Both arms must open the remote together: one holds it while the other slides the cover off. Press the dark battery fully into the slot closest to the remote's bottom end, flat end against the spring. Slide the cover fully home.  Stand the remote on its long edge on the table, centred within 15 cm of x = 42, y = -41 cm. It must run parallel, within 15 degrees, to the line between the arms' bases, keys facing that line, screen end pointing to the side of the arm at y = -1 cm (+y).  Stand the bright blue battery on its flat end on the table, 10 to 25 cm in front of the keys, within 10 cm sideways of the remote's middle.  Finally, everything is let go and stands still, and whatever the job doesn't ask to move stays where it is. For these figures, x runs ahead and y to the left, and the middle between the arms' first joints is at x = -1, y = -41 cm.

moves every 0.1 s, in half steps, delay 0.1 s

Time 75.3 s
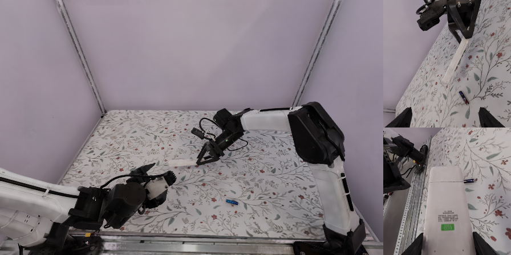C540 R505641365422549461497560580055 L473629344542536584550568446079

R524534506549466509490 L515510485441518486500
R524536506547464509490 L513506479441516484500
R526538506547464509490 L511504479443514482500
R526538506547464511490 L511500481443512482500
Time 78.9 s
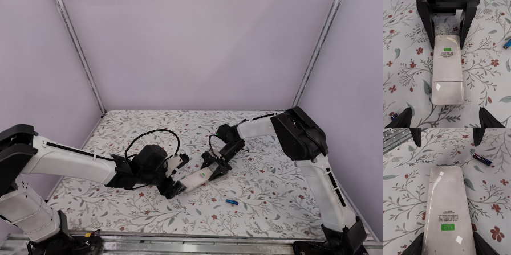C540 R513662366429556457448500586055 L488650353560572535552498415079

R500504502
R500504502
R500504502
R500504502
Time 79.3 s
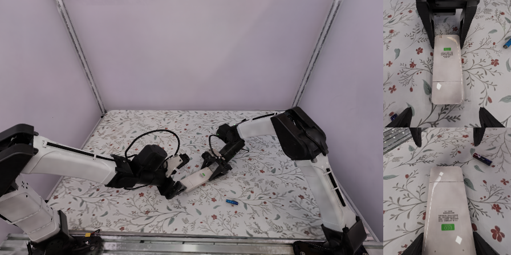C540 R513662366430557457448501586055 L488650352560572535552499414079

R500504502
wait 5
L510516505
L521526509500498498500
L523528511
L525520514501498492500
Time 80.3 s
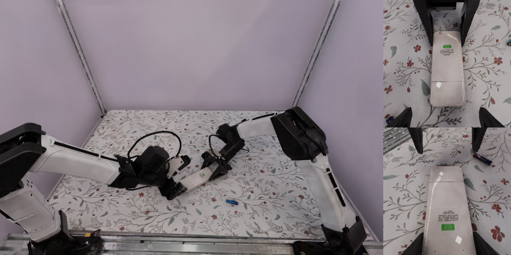C540 R513662366430557457448501586055 L488654353558574534552499414079

L529504516503498488500
L531498516505498488500
L529498516505496488500
L525494514503496490500
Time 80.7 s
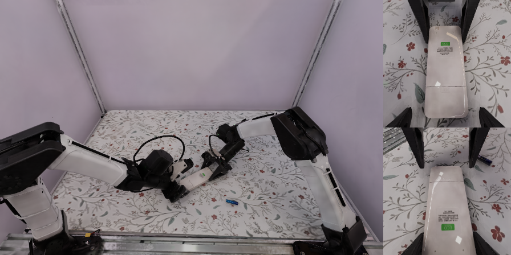C540 R513662366430557457448501586055 L491659354558574533551498414079

L521496513503496490500
L519496513501496490500
L517502513501496492500
L515500511501496492500
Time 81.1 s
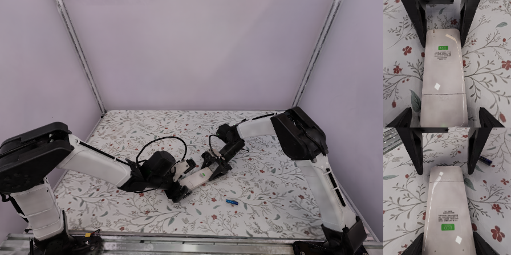C540 R513662366430557457448501586055 L493660354559573534551498414079

L513494511501496492500
L511488509501496492500
L511488509501496492500
L509488509501496492500
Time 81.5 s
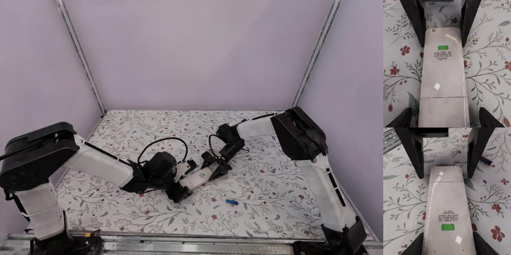C540 R513662366430557457448501586055 L493661354559573534551498414079

L508488507501496492500
L506492508502496494500
L502494506
hold
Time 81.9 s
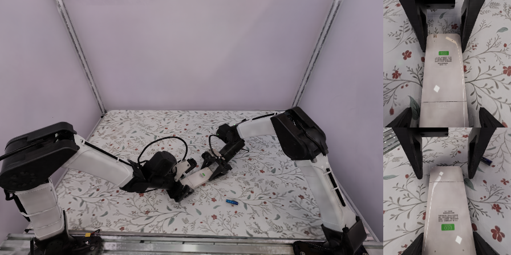C540 R513662366430557457448501586055 L494660355561571535551497414079

hold
hold
hold
L498502500500500502467
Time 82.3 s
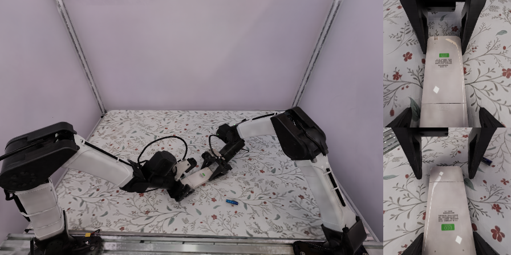C540 R513662366430557457448501586055 L495659355562571535552497415079

L498502500500500502467
L498502500500500502479
L498502498498500500493
L498502498498500500493
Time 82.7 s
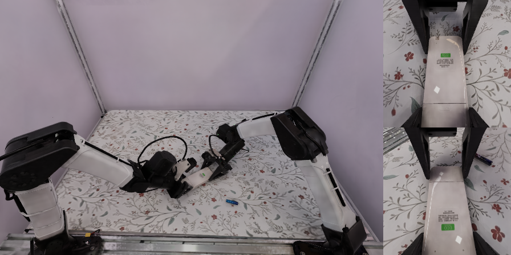C540 R513662366430557457448501586055 L495660356561571536552498415054

L500502498498500500493
L490502495
L481502489
L469500484
L459500479500500500490
L444492468
L431484460
R502502502 L437486454500500504490
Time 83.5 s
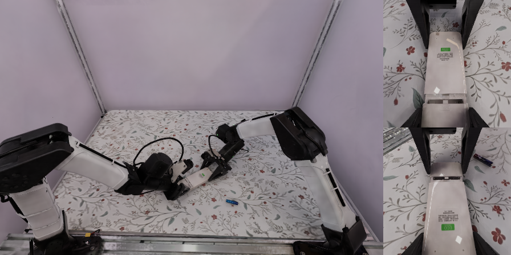C540 R512662366430556457448501585055 L491659353562570536552498415054

R502502502 L449490455500500506490
R502502502 L459504453499500510490
R504502502 L465514458499500512490
R504502500 L468520464499500512490
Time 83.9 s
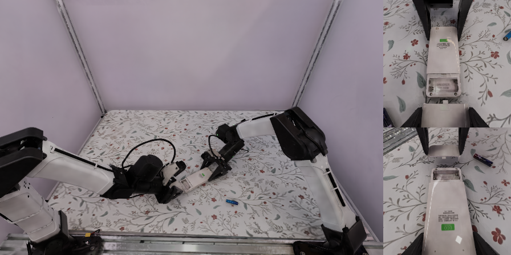C540 R512662366430556457448501585055 L486656348562569536552498415054

R504502500 L468524472499498510490
R504502500 L468524476499498508490
R504502500 L473522478499498508490
R504502500 L477520483
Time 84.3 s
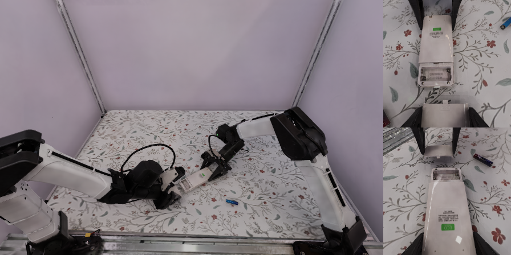C540 R512662366430556457448501586055 L483658344559572536551500414054

L483520487
R504502500 L481522489
L483520491
L485518491
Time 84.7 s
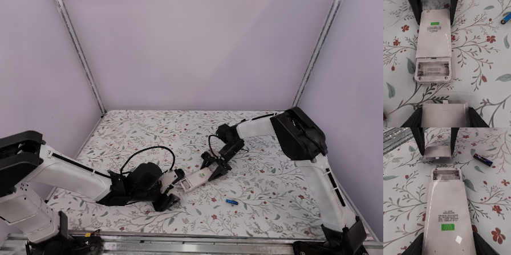C540 R512662366430556457448501586055 L483659344559572536551500414054

L485518491
L485518491
L485518491
L488516493
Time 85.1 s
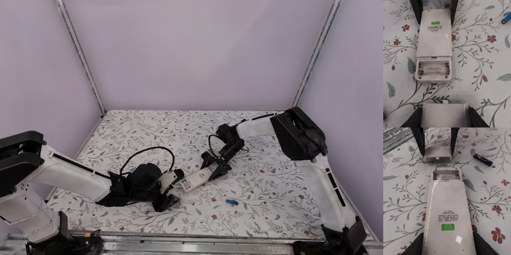C540 R512662366430556457448501586055 L483660344559572536552500414054

L494508496
hold
hold
hold
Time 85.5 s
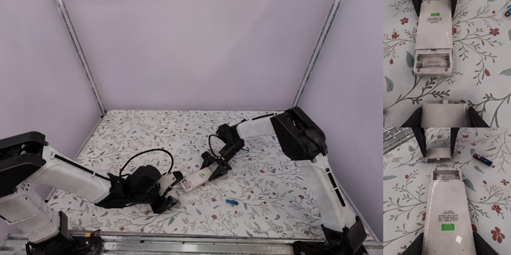C540 R512662366430556457448501586055 L481661343558573536552501415054

hold
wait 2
L498500500500500500523
L498500500500500500523
L500500500500500500518
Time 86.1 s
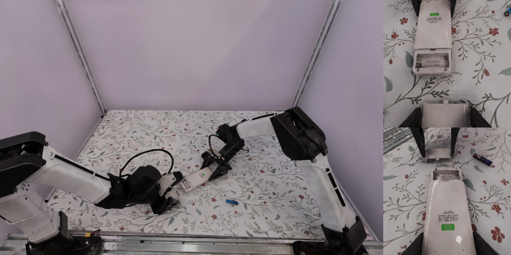C540 R512662366430556457448501586055 L481661343558573536552501414075

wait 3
L500468500
L500440502
L503428516489492509500
L510422531479484515500
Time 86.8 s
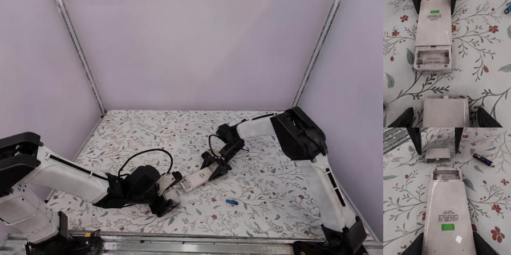C540 R512662366430556457448501586055 L480659342557574535552501415075

L507446544469476524500
L487484541460472533500
L466520530453472541489
L461532523447472543489
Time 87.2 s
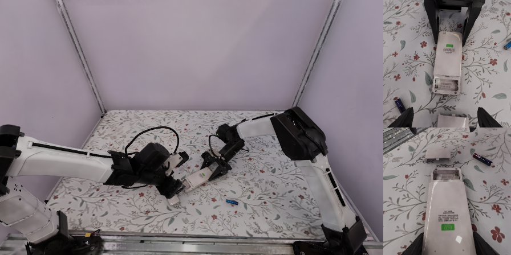C540 R512662366430556457448501586055 L485648352547581534563496422072

L461522519448472539486
L465510518450470535493
L463506514452468533489
L461504513450468535493
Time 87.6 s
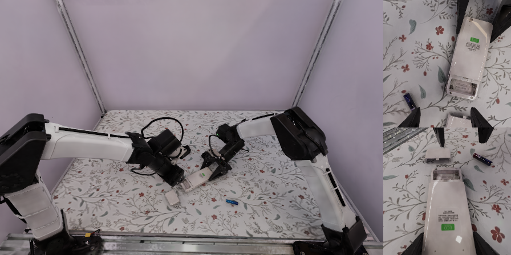C540 R512662366430556457448501586055 L484650358532592524573493432058

L457504511450466535489
L454500509450466535493
L448500503450466535489
L446496499450464535493
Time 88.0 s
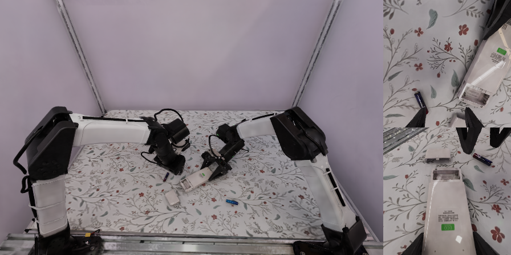C540 R512662366430556457448501586055 L482651365515598510585493448043

L446496495450464535493
L445494493450464535500
L449500485456470529500
L452504477463478524500
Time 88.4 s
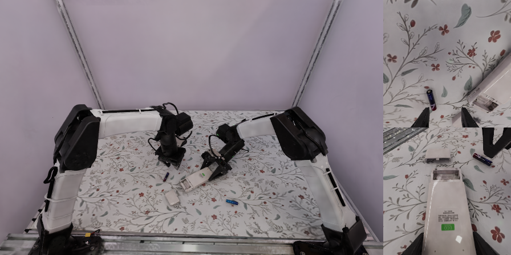C540 R512662366430556457448501586055 L479652370503600496592496461037

L458506471469484520500
L468504474475488516500
L475502482479488511500
L475504486481488509500
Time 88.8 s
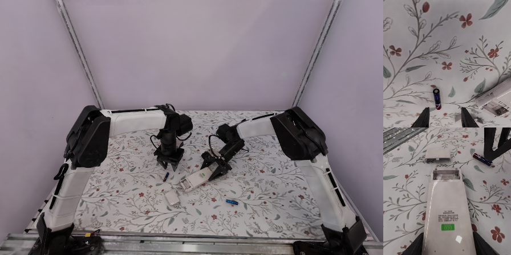C540 R512662366430556457448501586055 L476655369497599488595499468037

L477502489481488509500
L479496489484490507500
L483492487486494507500
L483486483486496505500
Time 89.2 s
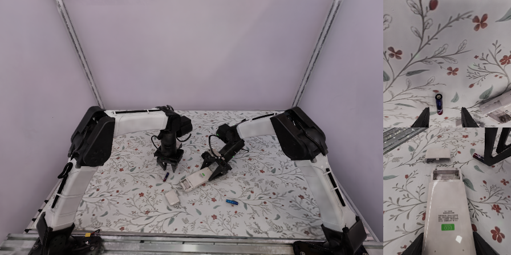C540 R512662366430556457448501586055 L475658369495599484596500472037

L483486483486496505500
L483486483486496505500
L483486485488496505500
L485488487488496505500
L485492487490498505500
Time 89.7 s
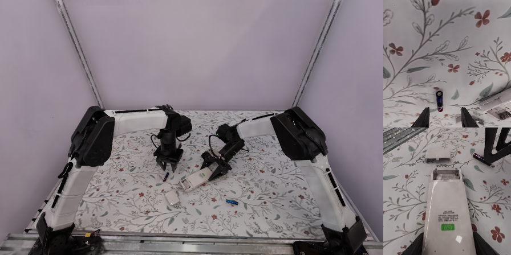C540 R512662366430556457448501586055 L475657369495598482596500473037

L489496489492498505500
L493500490
L498500496
hold
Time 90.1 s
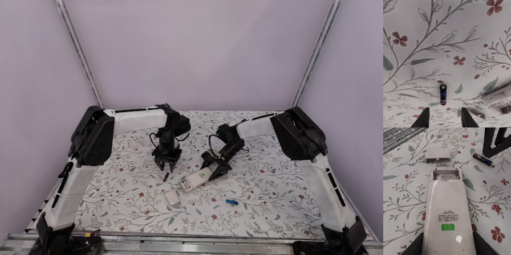C540 R512662366430556457448501586055 L473656367493597478596501474037

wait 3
L500510502
L500518502
L498528502
L496536500502502500500
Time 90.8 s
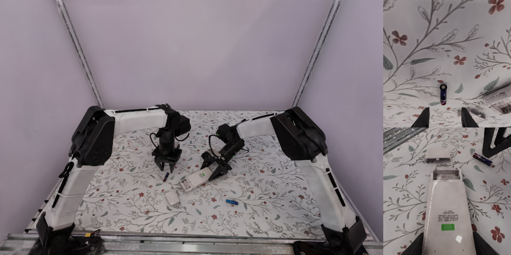C540 R512662366430556457448501586055 L473656367493597478596501474037

L494542498
L492542499
L494536500
L492534501
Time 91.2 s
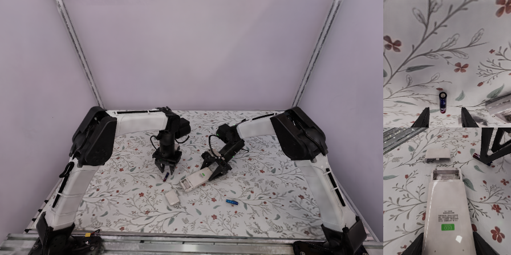C540 R512662366430556457448501586055 L473659367493597478596501474037

L492534501
L492536499500504500500
L490532499
L492526499
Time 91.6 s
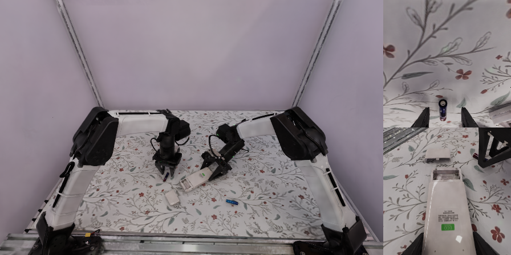C540 R512662366430556457448501586055 L473662367493597478597501474037

L492520501
L492518499
L492516499
L492516497
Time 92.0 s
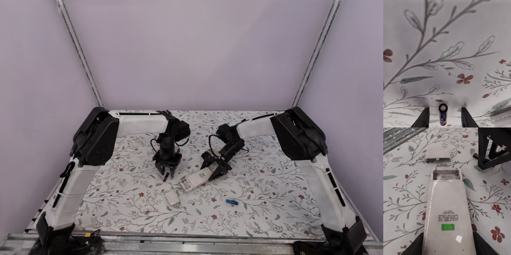C540 R512662366429556457448501586055 L473663367494597479597501474037

L492514499
L494510498
L494510498
L494510498500502502463
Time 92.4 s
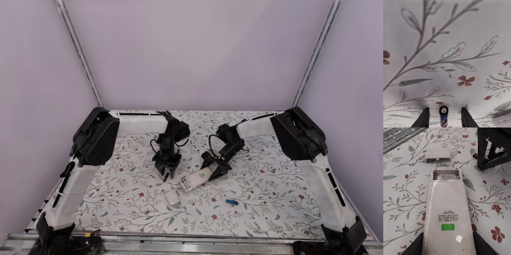C540 R512662366429556457448501586055 L473664367494597478596500473037

L494510498500502502463
L494510498500502502481
L496504498500502504492
L494504498500502504492
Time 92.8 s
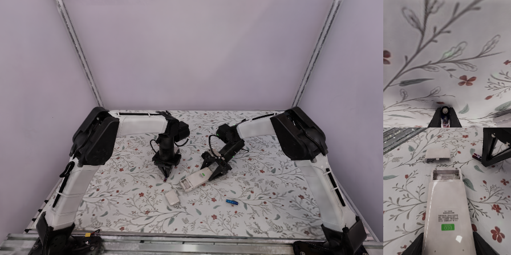C540 R512662366429556457448501586055 L472664367494597478596500473009

L496504498500502504492
L498466496500508502492
L497428492502516500492
L501424484502532496492
L507422480503544490492
L510432473505554486492
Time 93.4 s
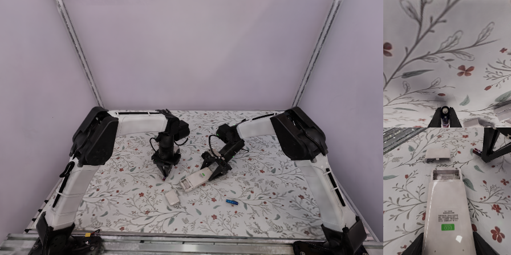C540 R512662366429556457448501586055 L472661366492597476594500467009

L514436469507560484492
L514444465509562483492
L514456463507564486492
L514462469509564483492
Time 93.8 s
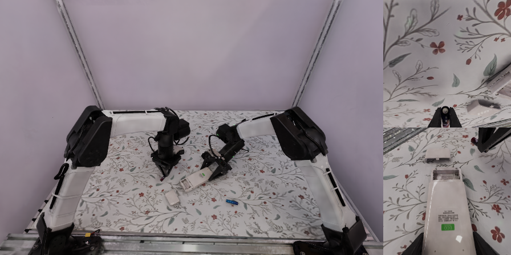C540 R512662366429556457448501586055 L472657362492597478583494445009

L518464475509564481492
L519464479509564481492
L523462483511562479492
L525462480511564479492
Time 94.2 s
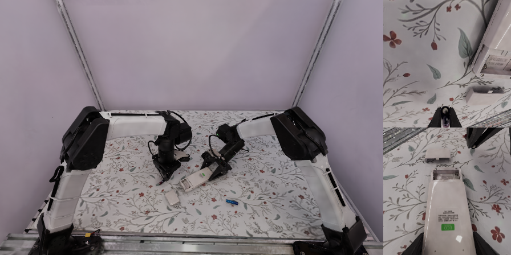C540 R512662366429556457448501586055 L473656357491597478564489424009

L525464480511564479492
L527462482511564481492
L527464484511564481492
L529464484511564481492
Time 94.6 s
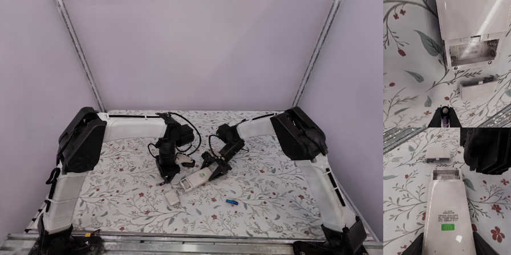C540 R512662366429556457448501586055 L475656354492598481540486409009

L527464484511564481492
L529464486511564481492
L529464488511564481492
L531464490511564481492
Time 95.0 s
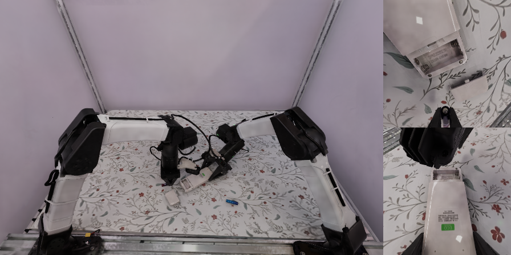C540 R512662366429556457448501586055 L478655352492598483512484402009

L533464490511566481492
L536462492511566481492
L540460493511566481492
L544460495511564479492
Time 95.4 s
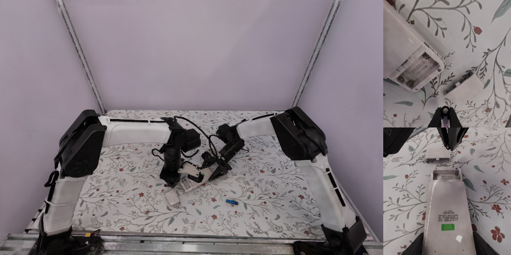C540 R512662366429556457448501586055 L481656349493599485483484403009

L548458499511564479492
L552458503511564479492
L552460503511564479492
L550468501511566481492
